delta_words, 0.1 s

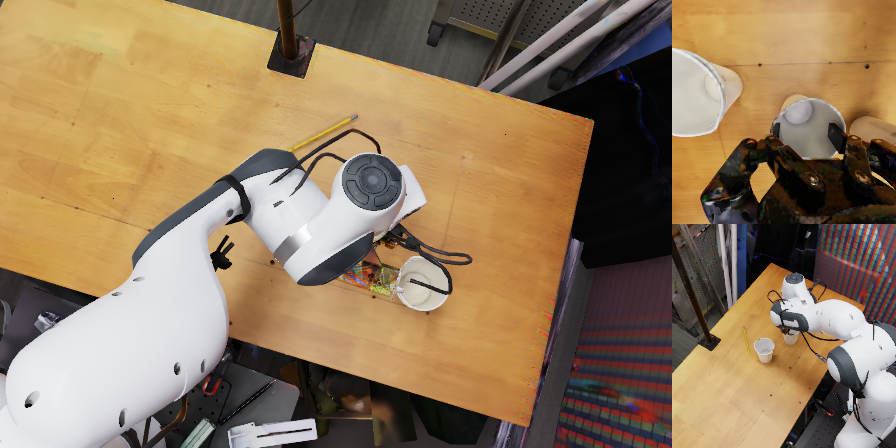R 48 965 178, -1 100 0, -95 -1 32, 58. Camera 1063, 2 98 20, 100 -2 0

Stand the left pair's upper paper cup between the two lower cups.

R left 1 away 1 tipaway 0 open 1
